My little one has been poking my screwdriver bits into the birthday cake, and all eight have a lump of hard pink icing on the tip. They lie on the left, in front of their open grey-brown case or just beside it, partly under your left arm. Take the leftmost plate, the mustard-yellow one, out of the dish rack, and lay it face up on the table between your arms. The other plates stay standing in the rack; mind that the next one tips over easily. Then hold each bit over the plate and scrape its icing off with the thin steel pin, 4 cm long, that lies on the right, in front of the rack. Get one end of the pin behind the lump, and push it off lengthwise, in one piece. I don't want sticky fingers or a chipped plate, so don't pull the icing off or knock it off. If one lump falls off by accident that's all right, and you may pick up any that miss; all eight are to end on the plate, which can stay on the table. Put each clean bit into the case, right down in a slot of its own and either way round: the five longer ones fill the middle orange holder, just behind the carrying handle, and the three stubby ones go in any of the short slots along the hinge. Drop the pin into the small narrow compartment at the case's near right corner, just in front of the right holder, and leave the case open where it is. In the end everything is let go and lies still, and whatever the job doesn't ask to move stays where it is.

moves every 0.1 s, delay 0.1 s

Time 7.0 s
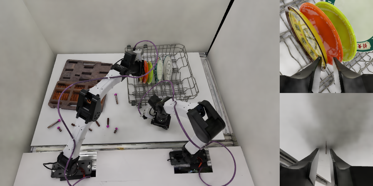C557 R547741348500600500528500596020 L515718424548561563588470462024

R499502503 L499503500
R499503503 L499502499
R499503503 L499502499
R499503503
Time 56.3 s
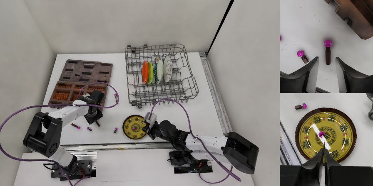C557 R512725341422539549553500585002 L447738350473594521577509563035

L500496499
L500496499
L500496498
L500496499
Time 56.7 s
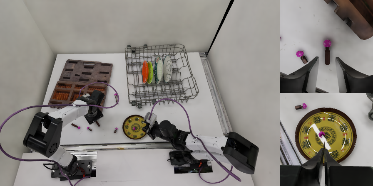C557 R512725341422539549553500585002 L447739350473594521577508563035

L499496499
L499496499
L499496499
L499497498
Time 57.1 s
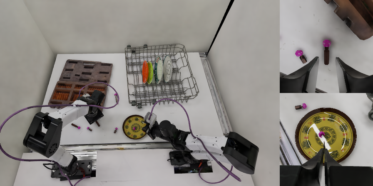C557 R512725341422539549553500585002 L448738351472594522576507565035

L499498498
L499500498
hold
hold
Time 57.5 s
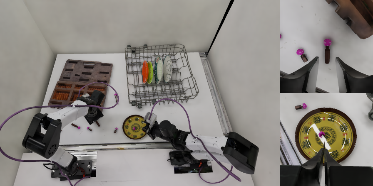C557 R512725341422539549553500585002 L447738350472594521576508565035

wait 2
L502505500500503500500
L504510500500505499500
L506513501500506499500
L505513503501505499500
L504512505501503499500
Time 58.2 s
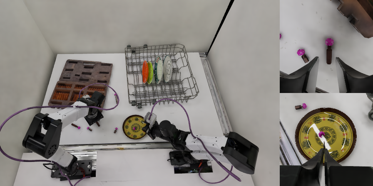C557 R512725341422539549553500585002 L447739349472594521577508564035

L503513504
L502513503
L502513502
L502511503
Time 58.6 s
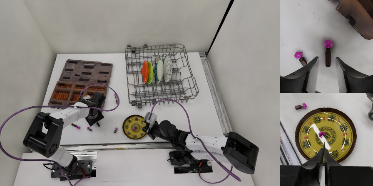C557 R512725341422539549553500585002 L448742349472594522577508563035

L502510503
L502508503
L502507502
L501506501
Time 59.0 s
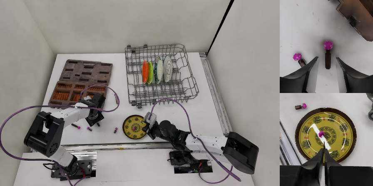C557 R512725341422539549553500585002 L448743349473593523577507563035

L501506501
L501506502
L502505502
L502505502
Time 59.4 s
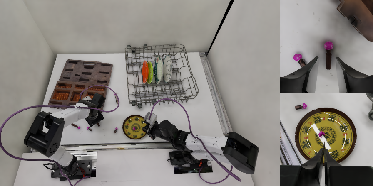C557 R512725341422539549553500585002 L447743349472593522577507563035

L502505502
L501504501
L501502501
hold
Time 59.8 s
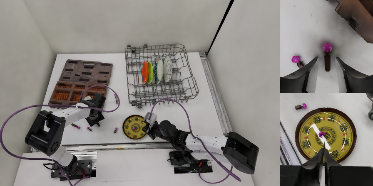C557 R512725341422539549553500585002 L448744350473593523578508562035

hold
L502500499499500500465
L501500499499500500465
L501500499498499500478
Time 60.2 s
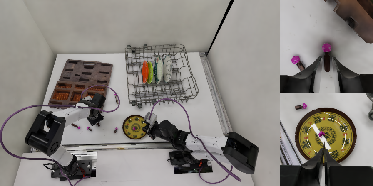C557 R512725341422539549553500585002 L448744350473593523578507562017

L500500499499499500490
L500491493496501500490
L499481487493502501490
L503461488494505499490
L509442493496507497490
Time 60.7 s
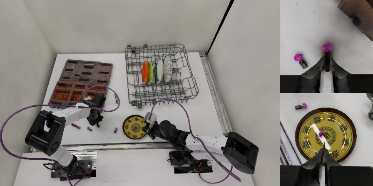C557 R512725341422539549553500585002 L447742346471594517578513561011

L526438501503517489490
L540443501507526484490
L550462490506536481490
L557473484504542479490
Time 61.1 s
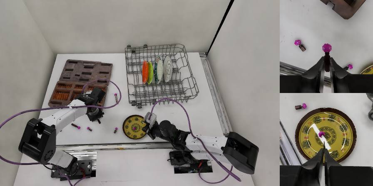C557 R512725341422539549553500585002 L455727347486596526589501545011

L562479484504546477490
L565483484505548476490
R498499498501499501499 L567482484506549475490
R495499496501498502499 L568479484508549474490
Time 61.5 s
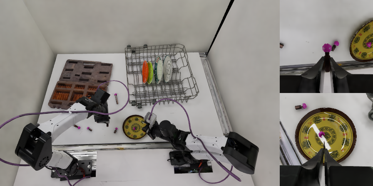C557 R512725341422539549553500585002 L469724340515595526599483504011

R491500491501495502499 L566482485508545474490
R488501486501493502499 L564486487507541476490
R485500483501491502499 L561497488505531480490
R484499483502491503499 L558504489503523482490
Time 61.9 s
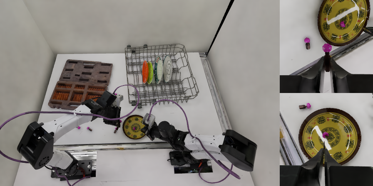C557 R510726339420539545549500587002 L481723336538591518590468470011

R488499492501495503499 L550508494504513487490
R492499500501499503499 L542512497505506490490
R495498505 L533513497504502493490
R496498506501502502499 L527512497502500494490
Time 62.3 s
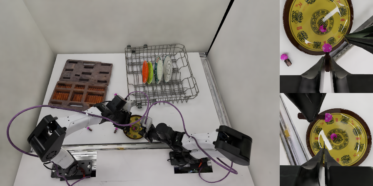C557 R507727336418539541545500589002 L492729332546588512582463456011

R498498504 L520505500502500495490
R500499502501501501499 L515499502502500495490
R499498502 L511495502502500495490
R500498501 L509494503501499495490
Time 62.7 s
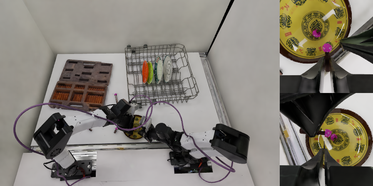C557 R506728336418539541545500589002 L496733330547587511581462455011

L508494502501499496490
R500498501 L507494502501499496490
R500498501 L507494502501499496490
R500498501 L507494502501499496490
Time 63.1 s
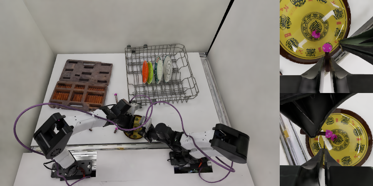C557 R506728336418539541545500589002 L497733330548587511581462455011

R500498501 L507494501501499496490
L505495501501500497490
L503496500
L502497500
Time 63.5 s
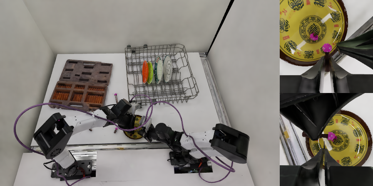C557 R506728337418539542545500589002 L498733331549586512580461455011

L501497499
L500497499
L500498499
L500498499
R501502500 L500498499
R501502500 L500498499
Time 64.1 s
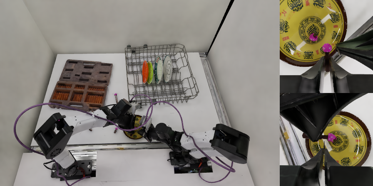C557 R506727337418538542545500589002 L498733331550586512580460455011

R501502500 L500498499
R501502500
R501502500
hold
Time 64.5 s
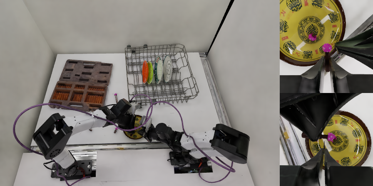C557 R506727337418538542546500589002 L499732331550585513580460455011

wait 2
R496500501
R493499503500500501499
R491499504
R488496506
